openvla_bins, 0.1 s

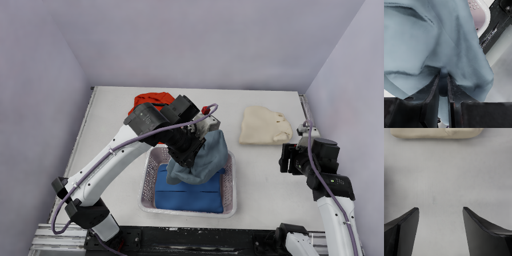R 347 117 800, -1 -25 97, 100 0 1, 56. L -6 104 679, 48 42 77, 58 51 -64, 10. Camera 926, 1 -54 -84

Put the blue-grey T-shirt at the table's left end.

128 128 128 128 128 128 164 117 120 130 130 123 120 0
